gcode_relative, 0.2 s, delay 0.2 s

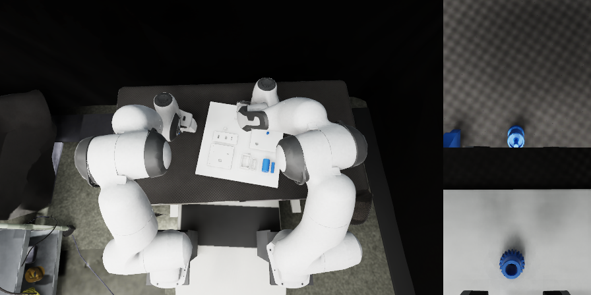R 577 -136 59, -2 0 -100, -18 -98 0, 34. L 525 246 47, 0 -1 -100, -18 -98 1, 32. Camera 48 29 1173, 32 0 -95, 0 -100 0

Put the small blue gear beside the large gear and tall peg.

T1 G91 G1 X0.9 Y-0.6 Z-4.5 A0.0 B0.0 C0.0 S33.6
T2 G91 G1 X-0.2 Y-0.4 Z4.9 A0.0 B0.0 C0.0 S32.1
